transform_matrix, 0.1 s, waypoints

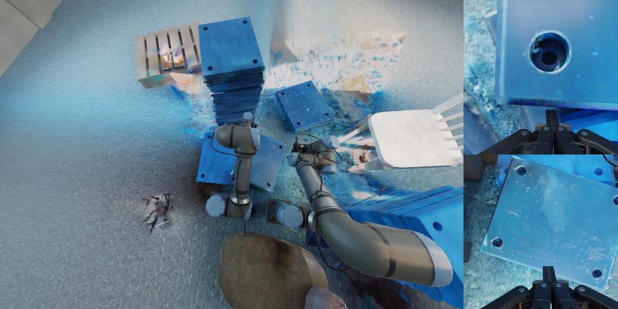R 377 -251 386, -2 37 -93, 100 4 0, 1. L 680 78 106, 0 0 -100, -97 24 0, 0. Camera 75 74 1317, 29 9 -95, 12 -99 -6
right matrix: -0.035 0.999 -0.016 0.377 0.927 0.038 0.373 -0.251 0.373 -0.002 -0.928 0.386; gripper: 0.001
left matrix: -0.239 -0.971 -0.002 0.680 -0.971 0.239 0.000 0.078 0.001 0.002 -1.000 0.106; gripper: 0.000

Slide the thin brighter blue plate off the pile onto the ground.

right matrix: -0.033 0.999 -0.021 0.377 0.927 0.038 0.372 -0.251 0.373 -0.007 -0.928 0.386; gripper: 0.000
left matrix: -0.239 -0.971 -0.001 0.679 -0.971 0.239 0.001 0.078 0.000 0.001 -1.000 0.102
